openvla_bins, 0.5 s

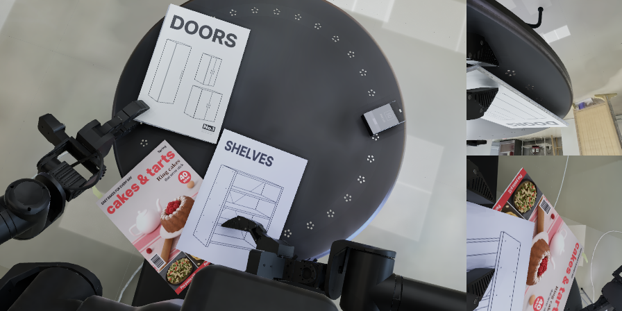R -29 201 1014, -75 -4 66, 20 -97 17, 86. L -215 -103 1062, 53 -52 67, 42 -53 -74, 31. Camera 1048, 0 -19 -98

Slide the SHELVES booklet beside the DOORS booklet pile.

156 103 134 129 127 122 201 108 144 124 128 127 129 77
